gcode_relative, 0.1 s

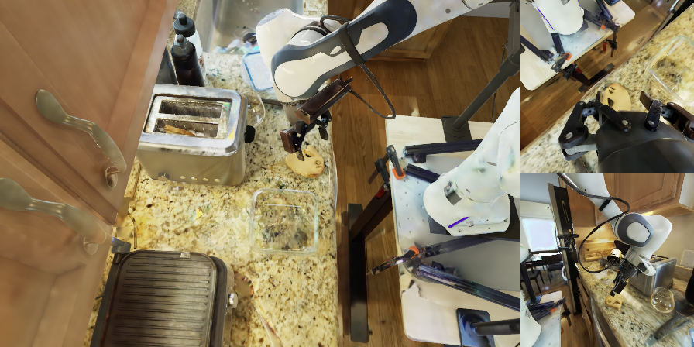R 394 -64 88, -38 33 -86, 65 76 0, 87. Camera 494 400 828, 4 -46 -89, -100 -9 0

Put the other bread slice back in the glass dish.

G91 G1 X-6.4 Y5.0 Z-9.2 A0.1 B0.0 C0.3 S87.7
